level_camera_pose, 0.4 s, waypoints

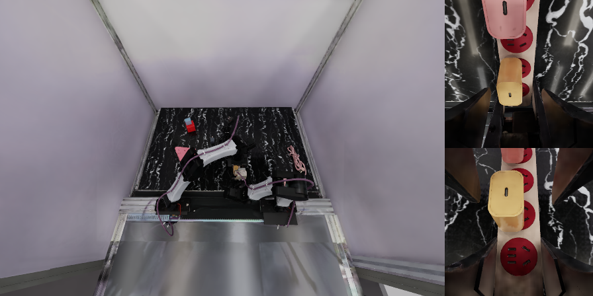R 79 940 340, -4 36 93, 100 0 5, 46. L 74 883 379, 1 99 12, 100 -1 3, 62. Camera 964, -1 86 50, 100 2 0
R520735335496536593600500505046 L519721345501599512600499503062

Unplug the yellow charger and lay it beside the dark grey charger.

R520735335496535594600498505003 L517726343497600509600502504064
